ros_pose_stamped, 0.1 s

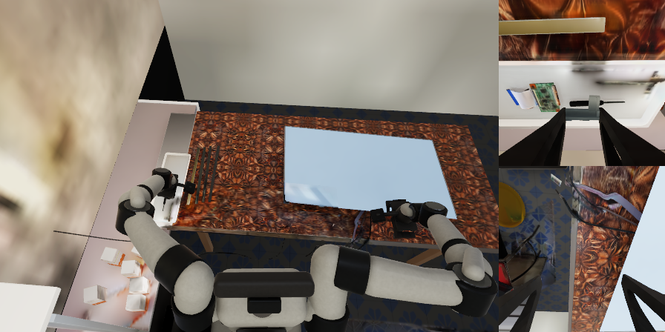R 286 -489 162, 0 0 -100, 100 1 0, 89. L 460 372 54, 2 17 -99, -100 9 0, 35. Camera -94 23 1205, 52 1 -86, 1 -100 -1
right_pose: {position: {x: 0.2865, y: -0.4891, z: 0.1619}, orientation: {x: 0.702, y: 0.712, z: 0.000, w: 0.002}}
right_gripper: {position: 0.0890}
left_pose: {position: {x: 0.4597, y: 0.3724, z: 0.0536}, orientation: {x: -0.672, y: 0.735, z: 0.057, w: 0.065}}
left_gripper: {position: 0.0353}

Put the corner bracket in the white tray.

right_pose: {position: {x: 0.2862, y: -0.4894, z: 0.1620}, orientation: {x: 0.702, y: 0.712, z: -0.001, w: 0.002}}
left_pose: {position: {x: 0.4574, y: 0.3816, z: 0.0339}, orientation: {x: -0.680, y: 0.728, z: 0.063, w: 0.062}}
left_gripper: {position: 0.0304}
